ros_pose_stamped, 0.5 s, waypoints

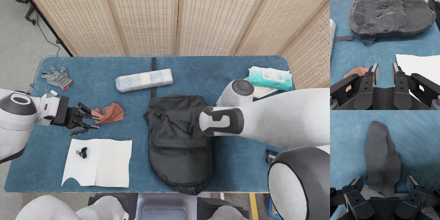R 443 -214 29, 0 -1 -100, -100 6 0, 78. L 349 317 162, 5 -70 -71, -100 -7 0, 26. Camera 157 8 853, 36 4 -93, 7 -100 -1
right_pose: {position: {x: 0.4426, y: -0.2135, z: 0.0287}, orientation: {x: 0.686, y: -0.728, z: 0.004, w: 0.004}}
right_gripper: {position: 0.0780}
left_pose: {position: {x: 0.3486, y: 0.3171, z: 0.1618}, orientation: {x: 0.675, y: -0.632, z: 0.279, w: 0.260}}
left_gripper: {position: 0.0259}

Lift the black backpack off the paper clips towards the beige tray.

right_pose: {position: {x: 0.4525, y: -0.2092, z: 0.0084}, orientation: {x: 0.684, y: -0.730, z: 0.001, w: 0.001}}
right_gripper: {position: 0.0782}
